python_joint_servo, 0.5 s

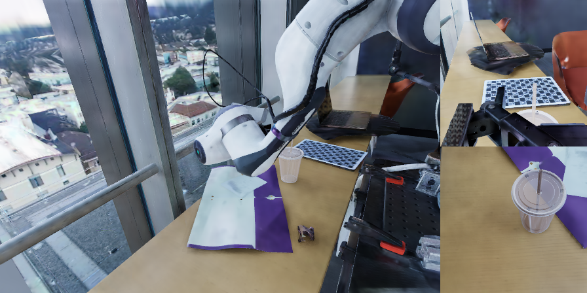R joints 23 68 -15 -70 -54 83 -43, 621 -109 232, -23 -97 -11, -97 23 0, 89. Camera 317 596 520, 58 -70 -41, -79 -61 -9
arm.servo_j([0.407, 1.180, -0.253, -1.229, -0.941, 1.448, -0.743])
arm.gripper.move(0.089)

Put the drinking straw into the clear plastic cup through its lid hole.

arm.servo_j([0.397, 1.182, -0.245, -1.217, -0.939, 1.441, -0.751])
